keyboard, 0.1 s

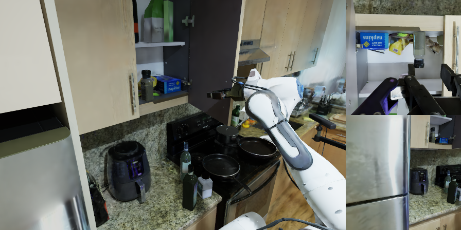R 177 256 876, -69 27 67, -70 0 -71, 42. Camera 1019, 0 38 93, 100 0 0

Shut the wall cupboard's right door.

> d13 f2 s5 q1 x1
